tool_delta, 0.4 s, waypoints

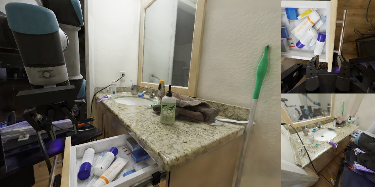R -220 170 321, -1 97 26, -84 13 -53, 45. Camera 217, 1 15 99, 100 -4 0

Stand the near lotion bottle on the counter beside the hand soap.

R475453477485528507499
